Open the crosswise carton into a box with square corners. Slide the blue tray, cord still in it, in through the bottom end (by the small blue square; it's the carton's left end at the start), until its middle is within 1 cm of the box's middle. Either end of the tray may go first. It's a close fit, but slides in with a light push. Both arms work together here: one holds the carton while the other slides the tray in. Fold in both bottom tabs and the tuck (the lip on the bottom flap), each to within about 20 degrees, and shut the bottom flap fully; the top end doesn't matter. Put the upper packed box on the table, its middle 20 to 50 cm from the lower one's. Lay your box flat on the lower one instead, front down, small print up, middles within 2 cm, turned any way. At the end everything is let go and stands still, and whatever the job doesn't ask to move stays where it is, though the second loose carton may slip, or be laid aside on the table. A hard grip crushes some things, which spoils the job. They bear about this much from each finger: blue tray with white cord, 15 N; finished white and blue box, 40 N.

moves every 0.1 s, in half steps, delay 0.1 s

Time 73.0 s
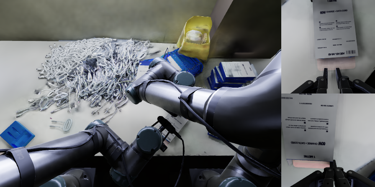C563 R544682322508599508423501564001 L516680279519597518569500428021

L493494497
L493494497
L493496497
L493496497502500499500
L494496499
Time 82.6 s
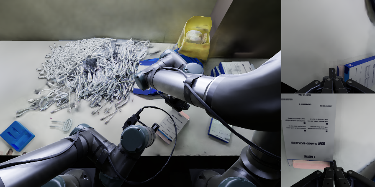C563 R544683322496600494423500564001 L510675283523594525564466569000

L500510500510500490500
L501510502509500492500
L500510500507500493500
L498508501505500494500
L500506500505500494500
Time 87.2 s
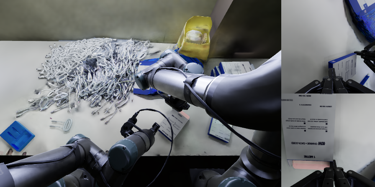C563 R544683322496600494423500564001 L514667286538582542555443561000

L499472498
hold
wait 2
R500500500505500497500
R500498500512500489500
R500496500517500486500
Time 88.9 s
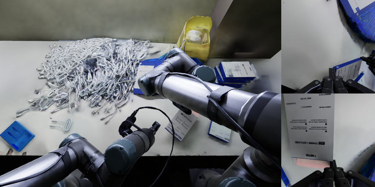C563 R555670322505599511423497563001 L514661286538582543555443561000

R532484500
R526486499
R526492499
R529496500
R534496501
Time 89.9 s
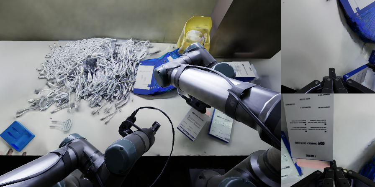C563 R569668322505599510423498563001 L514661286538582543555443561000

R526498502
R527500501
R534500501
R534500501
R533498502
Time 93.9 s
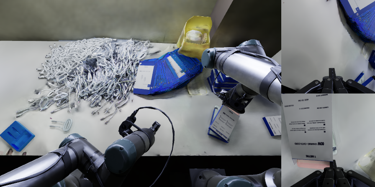C563 R608670323505599510423497563001 L514661286538582543555443561000

R506500501
R506500501
R507500503
R508500502
R506500501
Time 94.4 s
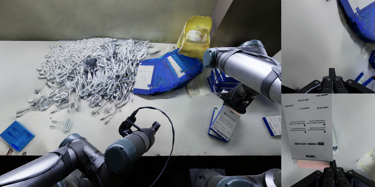C563 R609670323505599510423497563001 L514661286538582543555443561000

hold
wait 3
R497512502
R491522501497500499500
R491522501
R494520499
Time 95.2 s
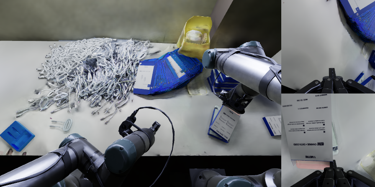C563 R609672323505599510423498563001 L514661286538582543555443561000

R500522500496500501500
R499524498493500500500
R499520498493500500500
R499512498496500501500
R500508500496500501500
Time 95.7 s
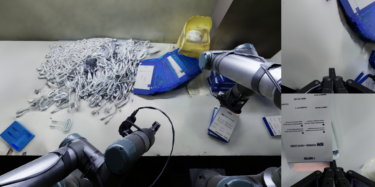C563 R608677323505600506423500563001 L514661286538582543555443561000

R500504500497500499518
R502502499497500499518
R501500497500500500518
R500500500500500500506
hold
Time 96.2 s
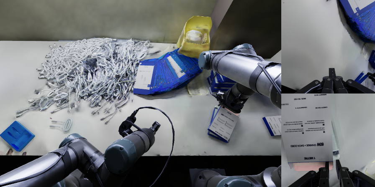C563 R608677323505600505423501563019 L514661286538582543555443561000

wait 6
R500494500
R500488500
R500460500
R500436500
R500404500
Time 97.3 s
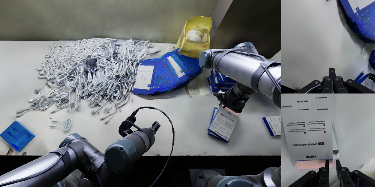C563 R608673323505600504423501563019 L514661286538582543555443561000

R500388500
R498380501
R498386501
R500430500
R501470502
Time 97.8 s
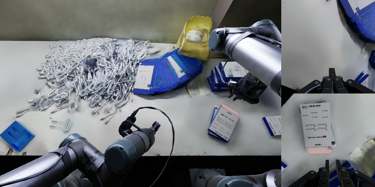C563 R608649323505600504423501563019 L514661286538582543555443561000

hold
hold
hold
hold
hold
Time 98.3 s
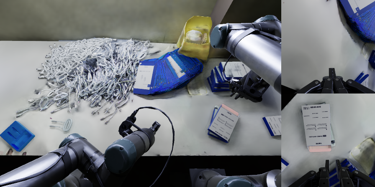C563 R608647323505600504423501563019 L514661286538582543555443561000

hold
hold
hold
hold
hold
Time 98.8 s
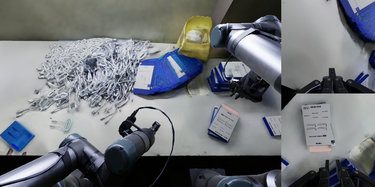C563 R608647323505600504423501563019 L514661286538582543555443561000

hold
hold
hold
hold
hold
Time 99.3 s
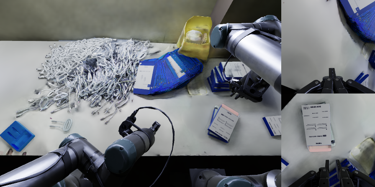C563 R608647323505600504423501563019 L514661286538582543555443561000

done
